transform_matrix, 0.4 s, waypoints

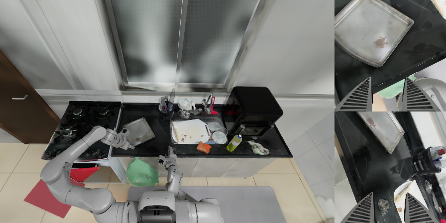R 463 -59 116, 79 9 -61, 60 -36 71, 59. L 484 246 148, 28 -17 -95, -42 -91 4, 63. Camera -72 -16 1268, 63 -3 -77, -1 -100 3
right matrix: 0.153 0.598 0.787 0.463 0.927 -0.362 0.095 -0.059 0.342 0.715 -0.610 0.116; gripper: 0.059
left matrix: 0.862 -0.423 0.279 0.484 -0.390 -0.905 -0.168 0.246 0.324 0.036 -0.945 0.148; gripper: 0.063

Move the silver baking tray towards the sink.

right matrix: 0.045 0.643 0.764 0.488 0.983 -0.165 0.081 -0.019 0.179 0.747 -0.640 0.105; gripper: 0.052
left matrix: 0.893 -0.342 0.292 0.487 -0.326 -0.940 -0.104 0.320 0.310 -0.002 -0.951 0.155; gripper: 0.065
